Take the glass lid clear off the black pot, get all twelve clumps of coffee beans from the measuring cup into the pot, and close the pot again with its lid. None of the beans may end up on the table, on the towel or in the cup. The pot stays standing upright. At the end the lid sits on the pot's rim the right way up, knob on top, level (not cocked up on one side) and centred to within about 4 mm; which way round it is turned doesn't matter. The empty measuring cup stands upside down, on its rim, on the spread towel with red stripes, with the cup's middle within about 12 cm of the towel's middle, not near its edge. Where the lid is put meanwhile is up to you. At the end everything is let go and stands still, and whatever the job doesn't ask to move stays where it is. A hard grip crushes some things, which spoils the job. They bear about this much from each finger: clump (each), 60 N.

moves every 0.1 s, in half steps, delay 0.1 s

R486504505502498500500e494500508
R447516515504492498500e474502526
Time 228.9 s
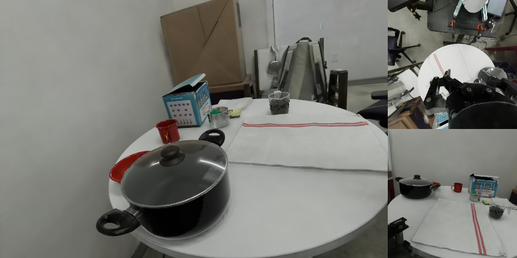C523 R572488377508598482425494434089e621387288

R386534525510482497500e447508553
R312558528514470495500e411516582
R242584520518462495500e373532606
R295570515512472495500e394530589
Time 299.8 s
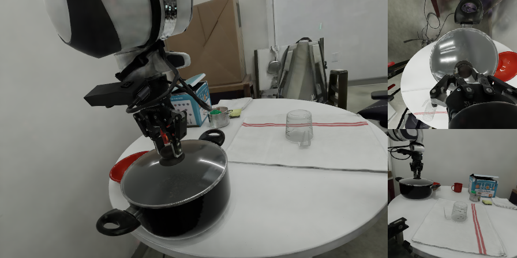C523 R475553350499600500417499556046e551426282

R502488496
R504490496
R504492496
R504496496
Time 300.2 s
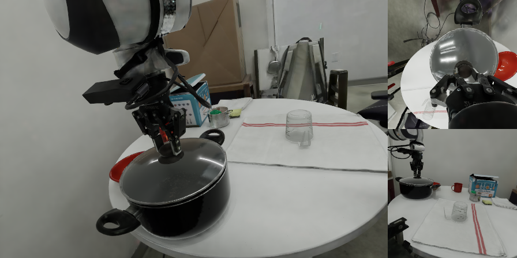C523 R475552351499600500417499555046e551426282

R506500494
R506504494
R506504496
R504504496
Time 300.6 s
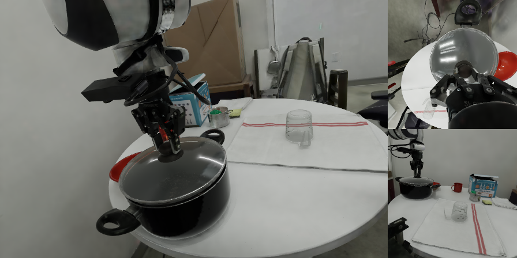C523 R475551350499600500417500555046e552425282

R504504498
hold
hold
hold
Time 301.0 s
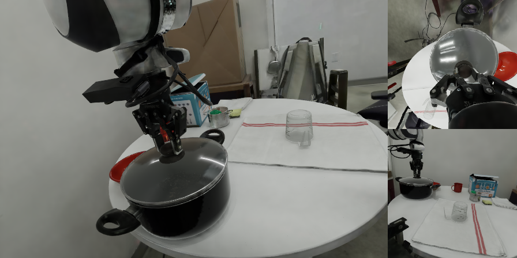C523 R476552350500600499417500555046e552425282

R496500502
R496500502
R496500502
R496500502
R496500502
R496500502
R496500502
R496500502
R496500502
R496500502
R496500502
R496500502
R496500502
hold
R498506502
R500512502
R500518502
R500522502
R500526502
R500530502
R498528504
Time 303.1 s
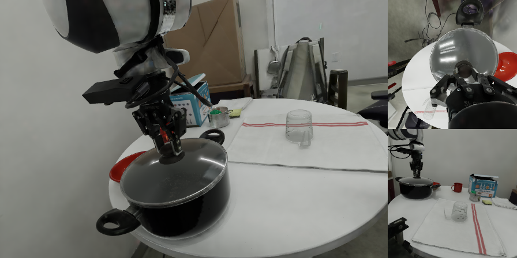C523 R476553350500600499417501555046e551426282

R496522504
R496518504
R494516504
R494516504
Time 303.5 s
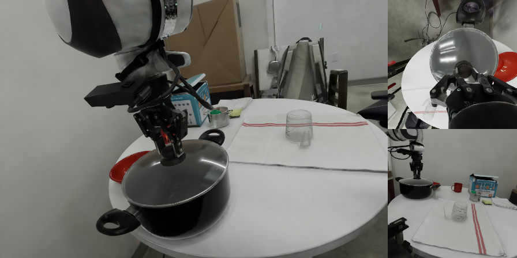C523 R476554350500600500417500555046e551426282

R494516504
R494516502
R496516502
R496516502
R500514502
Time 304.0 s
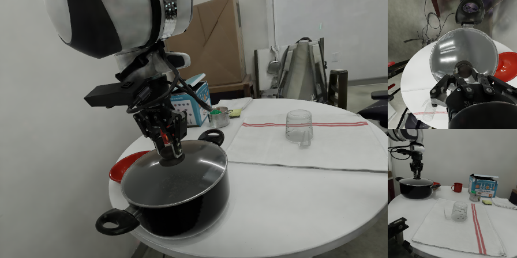C523 R475554350499600500417500556046e551426283

R502514500
R504514500
R504514498
R504514498
R502506500
R500498500
R500496500500500500540
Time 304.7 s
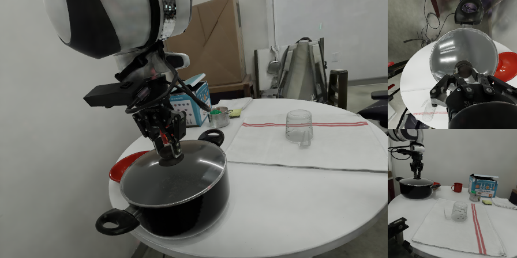C523 R475554350499600500417499556046e551427283

R500496500500500500540
R502492500500500500540
R502486500500500500536
R504458498500500500527
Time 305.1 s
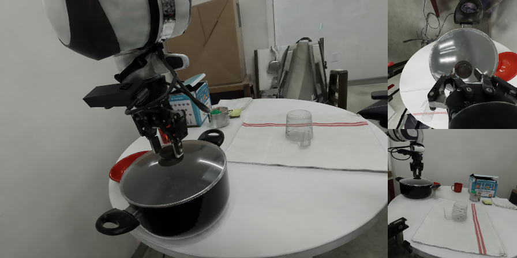C523 R474554351499600500417499556070e551427283

R504434498500500500519
R508390497500500500510
R513354491
R521352483496500496500
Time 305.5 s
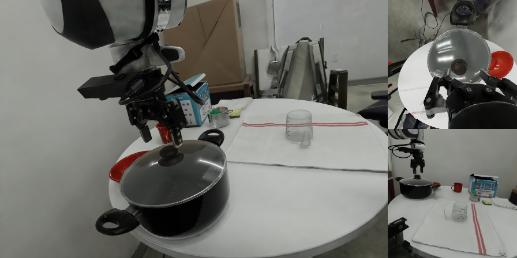C523 R472546353496600502417496555089e553424282

R525364478494502494500
R531408478494502494500
R535448480495504492500
R537474482497504492500
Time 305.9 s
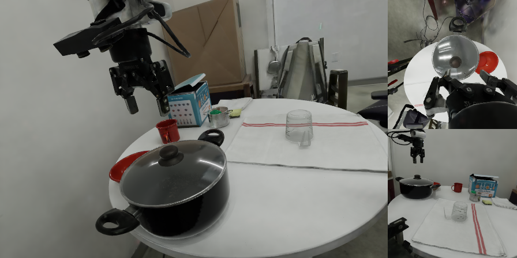C523 R470531352495600501416495555089e557418281

R537486482497504490500
R537488484499502492500
R535486484499502492500
R529486484498502494500
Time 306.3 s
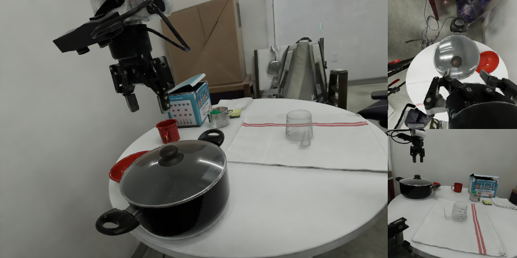C523 R472531352497600501417497555089e558416281

R521484485
R513488491
R506492496
hold
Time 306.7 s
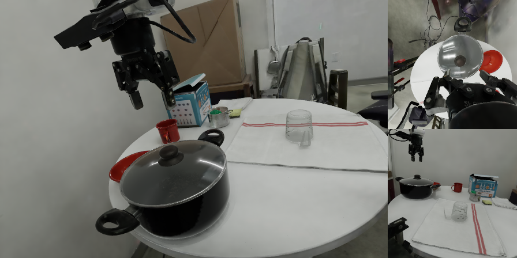C523 R475529350499600500417499556089e560415280

hold
R496504504
R496504504
R496504504
R496504504
R496504504
R496504504
R496504504
R496504504
R496504504
R496504504
R494502504
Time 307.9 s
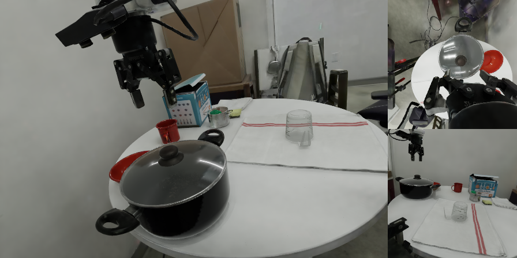C523 R476529350499600499417500556089e560414280

R494502504
R494500502
R496500502
hold
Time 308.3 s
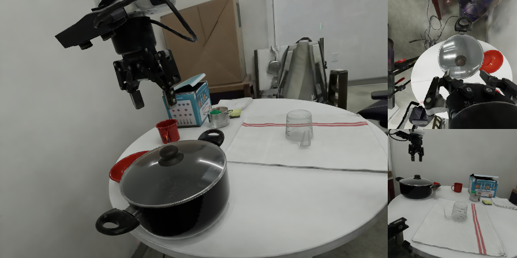C523 R475529350499600500417499556089e560414280

hold
hold
hold
hold
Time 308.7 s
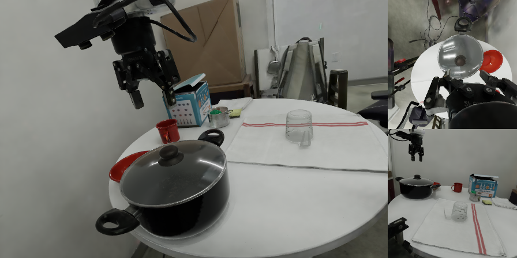C523 R475529350499600500417499556089e560414280

hold
hold
hold
hold
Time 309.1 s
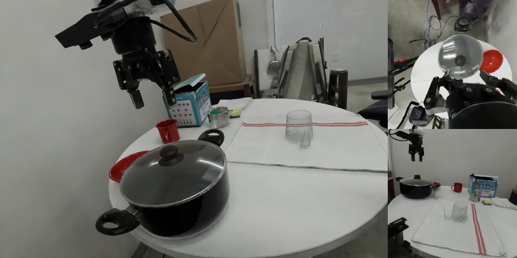C523 R475529350499600500417499556089e560414280

hold
hold
hold
hold
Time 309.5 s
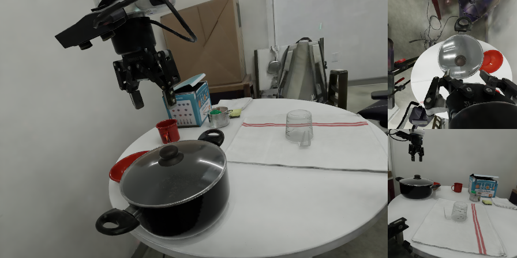C523 R475529350499600500417499556089e560414280

done
